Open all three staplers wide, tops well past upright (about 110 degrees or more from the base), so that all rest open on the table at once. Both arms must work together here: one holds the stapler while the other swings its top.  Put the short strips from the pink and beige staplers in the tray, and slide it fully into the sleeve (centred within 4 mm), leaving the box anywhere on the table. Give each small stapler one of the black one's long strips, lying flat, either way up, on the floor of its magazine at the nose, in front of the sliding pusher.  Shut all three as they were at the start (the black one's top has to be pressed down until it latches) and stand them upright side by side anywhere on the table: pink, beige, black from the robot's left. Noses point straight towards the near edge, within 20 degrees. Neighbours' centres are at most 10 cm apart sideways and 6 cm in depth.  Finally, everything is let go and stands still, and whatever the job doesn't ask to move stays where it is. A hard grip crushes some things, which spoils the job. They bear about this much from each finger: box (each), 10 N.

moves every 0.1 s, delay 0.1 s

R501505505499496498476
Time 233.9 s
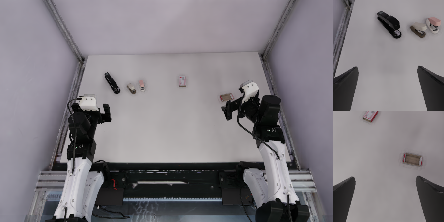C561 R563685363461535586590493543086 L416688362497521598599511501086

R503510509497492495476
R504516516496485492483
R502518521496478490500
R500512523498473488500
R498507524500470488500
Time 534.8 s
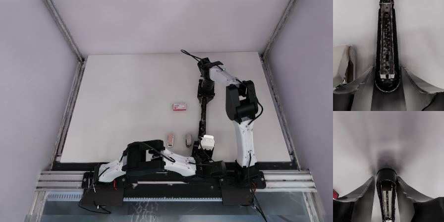C561 R543734395502599513599500486026 L535733334514531594599500485037

R498459498523500497500 L500499502
R498459496523500497500 L500499502
R498460494522500497500 L500499502
R498460492521501497500 L500499502
R497459487518501498500 L500499502
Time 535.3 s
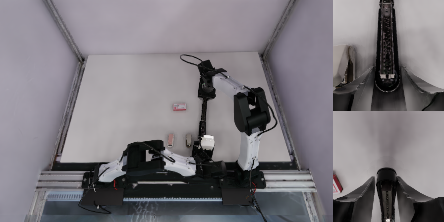C561 R543724394505592540599500486026 L535733333514531594599500485037

R497458484514501498500
R496459479507500499500
R496462475501500500500
R497465472497501501500
R497466468495501501500
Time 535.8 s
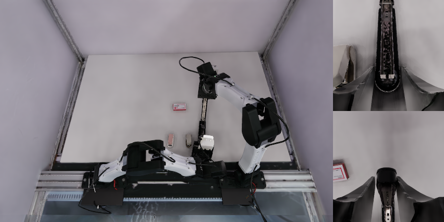C561 R542713389507586551599500487026 L535733334514530594599500486037

R496467464493501501500
R496469461492500501500
R496472458491500502500
R496475457490500502500
R496479455489500502500
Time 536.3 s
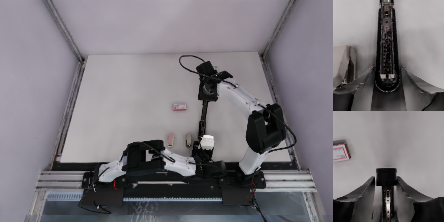C561 R540706379507589545599499486026 L535733334514530594599500485037

R495481453488500502500
R495486452487500502500
R495489450486500502500
R495494450485500503500
R495498449484500503500
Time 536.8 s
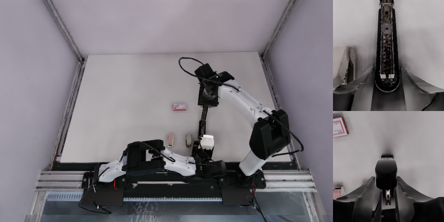C561 R539703369506593537599499486026 L535733334514530594599500486037

R495503448484500503500
R495507448484500503500
R497508457486500502500
R497510461486501502500
R497512465486501501500
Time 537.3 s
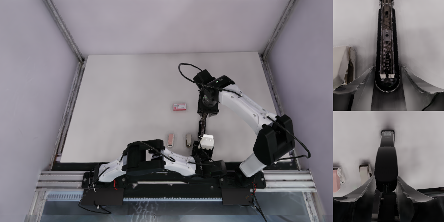C561 R537703357503596528599500487026 L535733334514530594599500486037

R498513466487501501500
R498513470488501501500
R499512476490501500500
R500509482493501500500
R500508485494501500500
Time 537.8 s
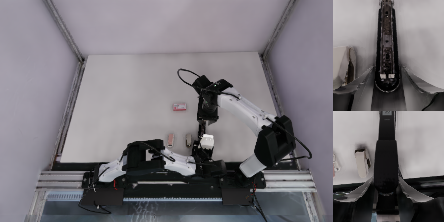C561 R536706348502599516599501487026 L535733334514530594599500486037

R500508486495501500500
R500507487496501500500
R500506490497501500500
R501504493
R501501497
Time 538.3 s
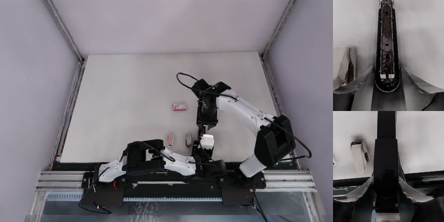C561 R535709344501599510599501487026 L535733334514530594599500486037

R502500498
hold
hold
R502499500
R502498501
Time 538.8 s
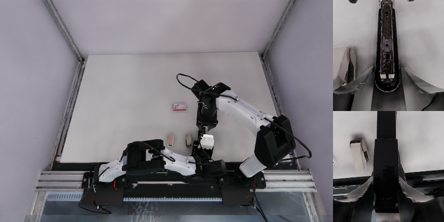C561 R535709343500600509599501487026 L535733334514530594599500486037

R502498501
R502498501
R502498501
R502498501
R502498501
R501498501
R500503496499501499507 L500500499500500500525
R499508491498501499500 L500500499500500500525
R498513485496501500500 L500497491500501500524
R495517481494499500500 L500493484
R493519480492499501500 L499488475
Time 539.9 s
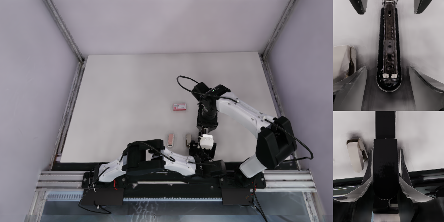C561 R536712340502600508599499485026 L534734334513531594599499487061

R491519480492499502500 L499483468
R490519479491499503500 L500480467
R489519478491499503500 L501478471
R489513484493499504500 L499482484
R490509488494499504500 L499485494504499500500
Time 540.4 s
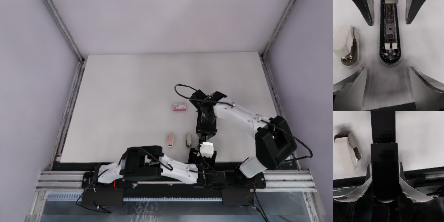C561 R535717335503600504599497485026 L533731323515534593599499485061

R491509491496499504490 L500488500504499500500
R491513492497498503490 L503487500504500500500
R491516492498498503490 L504487501504500499500
R492518492499498502490 L505487500504500499500
R492521492500499502490 L506487501504500499500
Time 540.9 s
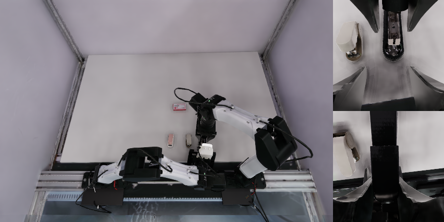C561 R535720333503600504599498485026 L532731322513534593599500486061

R492523493 L505490501504500499500
R492523494500499502490 L502495500
R492521496
R492518498500499502490
R492516499501499502490 L500502499
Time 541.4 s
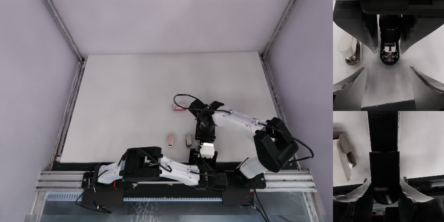C561 R535725332503600507599498485026 L533727323514530594599499486061

R492515499 L500502499
R493515497500498501490 L500502500
R493512498 L500502500
R493509499 L500502500
R493507499 L500502500
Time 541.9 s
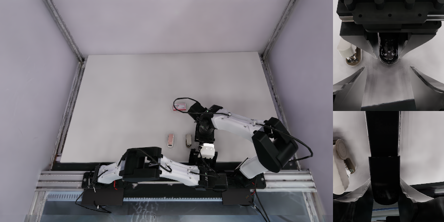C561 R534729331503600509599499485026 L533727323514530594599500486061

R493506499
R494506499 L499502500
R494505499 L499502500
R495503499 L499502500
R496502498 L498502500
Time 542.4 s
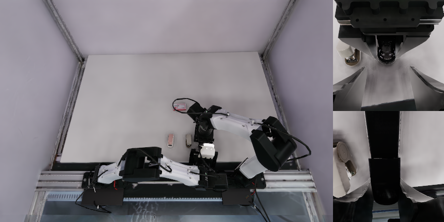C561 R534730332503600509599499485026 L533727323514530594599499486061

R496502499 L498502500
R497502499 L498502500
R497502499 L498502500
R496502499 L499502500
R496502499
R496502499
R497502499
R497502499
R497502499
R496502499499499501535 L499493500
R496502499499499501535 L498486500
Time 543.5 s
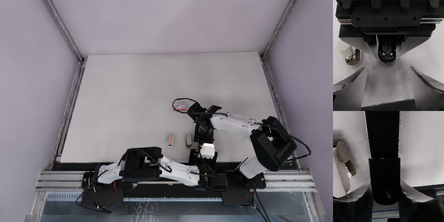C561 R534730332503600509599498485031 L533728323514530594599500486061

R497494499499499501529 L497471500499501500500
R499484500 L495458501
R501483501 L496464500
R501470502 L484462502500504502500
R501459501 L473462504500508503500
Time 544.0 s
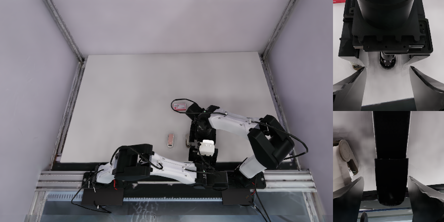C561 R532730331502600507599499486060 L532715323516529594599496485061

R506452506503500501500 L461470505501511504500
R512451509504500501500 L462474503500514500500
R519457510504501499500 L469484502500515498500
R526462513504501498500 L471496502500516499500
R529465516505500497500 L473500503500517499500
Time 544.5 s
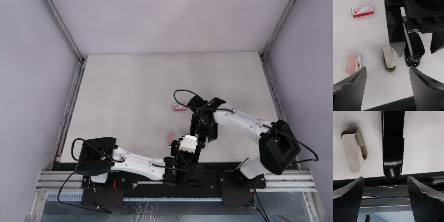C561 R533716334500599510599502485060 L511707324528529592596502471061

R530466519506499497500 L472499504501517498500
R531465521508499496500 L472496505501517496500
R531465521508499496500 L473495504501518496500
R531465521509499496500 L474495503501518496500
R525472514507499496500 L487496502501514498500
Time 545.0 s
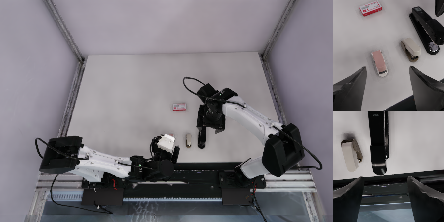C561 R540709341500599515599502485060 L495708325542528586590501456061

R523475512507498496500 L490497500501513498500
R521476510506498496500 L492500500500512500500
R521476512506499497500 L485504500500512501500
R521475513507500497500 L487501501500511500500
R519478510506500497500 L491502499500510501500
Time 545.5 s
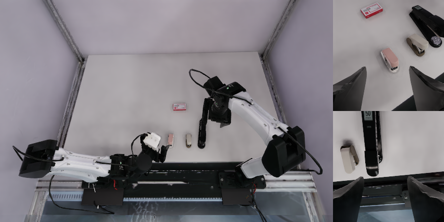C561 R545703346501598519599502486060 L487706326553525581584498445061

R516480507505500497500 L494508499500509504500
R515481506505500498500 L495510498500508505500
R515482506505501498500 L495511498500507505500
R515483506505501498500 L495509498500507505500
R514482506505501498500 L495508499500506504500
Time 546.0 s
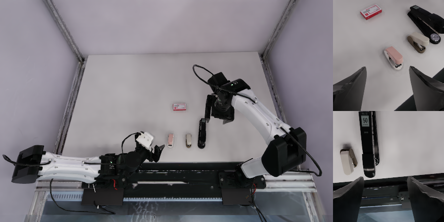C561 R548701349502598521599501486060 L482705326559524577580498439061

R513482506505501498500 L495508500500506504500
R512483505505501498500 L497509499499505504500
R511485503504501498500 L500509499499505504500
R510487502504501498500 L503508498499504504500
R509487502504501498500 L504508498499503504500
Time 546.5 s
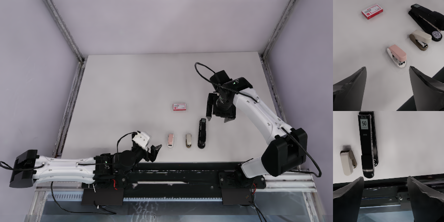C561 R549699350501598522599501487060 L480705327561524576578498437061

R509487502504501498500 L504507499499503503500
R509487502504501498500 L504507499499503503500
R508488502504501498500 L504505499499502502500
R507491501503501498500 L503503499
R504496500 L502500500
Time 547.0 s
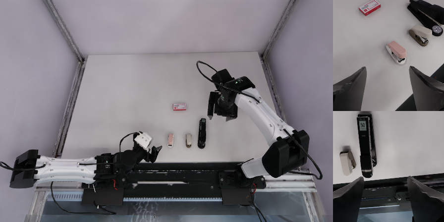C561 R551696350503597525599501486060 L480708326562527574576501436061

L502498500
L502497500
L501497501
R499502500 L501497501
R499502500 L500498501
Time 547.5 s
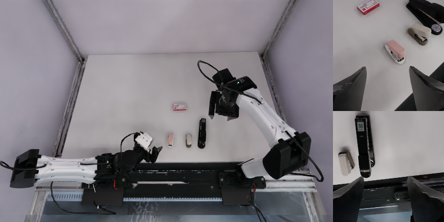C561 R551696350504597526599500486060 L481708326562527573576500435061

R499502500
hold
hold
hold
hold
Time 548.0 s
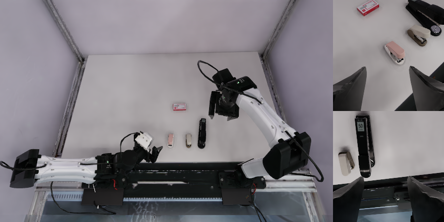C561 R551696350504597526599500486060 L481707326563526573576500435061

hold
hold
hold
hold
hold
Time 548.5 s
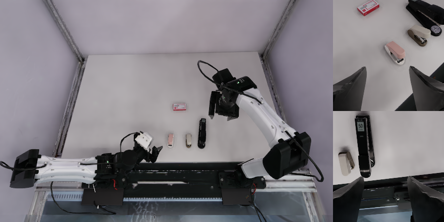C561 R551696350504597526599500486060 L481707326562526574576500435061

hold
hold
hold
hold
hold
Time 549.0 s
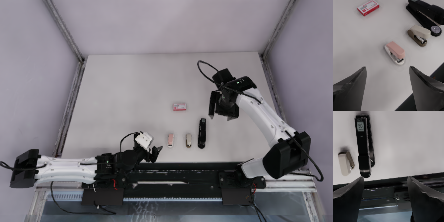C561 R551696350504597525599500486060 L481707326562526574576500435061

done
